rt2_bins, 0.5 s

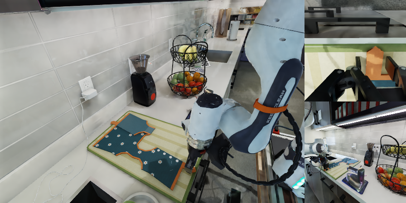R 369 150 24, 9 -1 -100, 6 100 0, 44. Camera 301 537 603, 43 -72 -54, -88 -47 -7

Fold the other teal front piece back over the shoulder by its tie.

0 128 128 128 128 128 128 127
